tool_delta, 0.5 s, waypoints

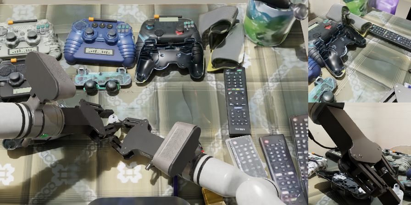R -53 846 345, -79 35 50, 54 0 84, 26. L -59 795 344, 63 70 32, 52 -8 -85, 27. Camera 873, 3 90 44, 100 -3 0

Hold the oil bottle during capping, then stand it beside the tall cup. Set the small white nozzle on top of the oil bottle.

R500500500500500500474 L504499500512466484505
